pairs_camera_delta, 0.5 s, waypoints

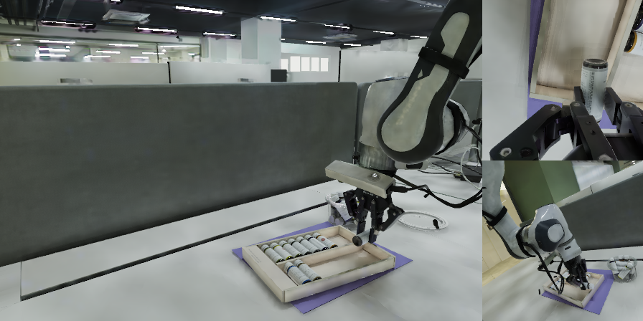R 287 169 722, -2 95 31, -59 -26 76, 22. Camera 393, -2 -97 -23

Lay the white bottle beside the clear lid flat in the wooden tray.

position x=-89 y=-5 z=-50 rotation rx=+6.2 ry=-52.6 rz=-17.8 grip=-22
